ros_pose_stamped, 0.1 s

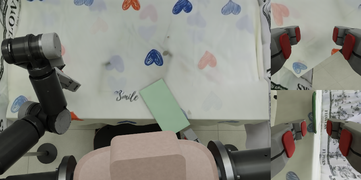R 118 -189 11, 91 41 -11, 11 3 99, 57. L 368 246 98, 8 -8 -99, -75 -67 0, 90. Camera 81 16 1173, 19 -2 -98, -11 -99 0
right_pose: {position: {x: 0.1176, y: -0.1895, z: 0.0108}, orientation: {x: 0.411, y: 0.623, z: 0.561, w: 0.358}}
right_gripper: {position: 0.0570}
left_pose: {position: {x: 0.3677, y: 0.2456, z: 0.0981}, orientation: {x: 0.911, y: -0.408, z: 0.054, w: 0.022}}
left_gripper: {position: 0.0897}

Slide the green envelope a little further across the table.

right_pose: {position: {x: 0.1178, y: -0.1894, z: 0.0110}, orientation: {x: 0.411, y: 0.623, z: 0.561, w: 0.358}}
right_gripper: {position: 0.0550}
left_pose: {position: {x: 0.3677, y: 0.2455, z: 0.0981}, orientation: {x: 0.911, y: -0.408, z: 0.054, w: 0.022}}
left_gripper: {position: 0.0893}
